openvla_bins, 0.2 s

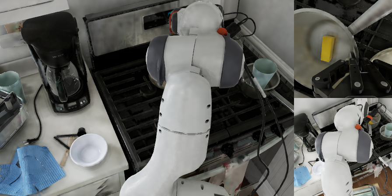R 261 -181 1270, 16 56 81, -71 64 -29, 8. Camera 969, -1 -66 -76

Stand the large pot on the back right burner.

129 130 132 128 128 128 0
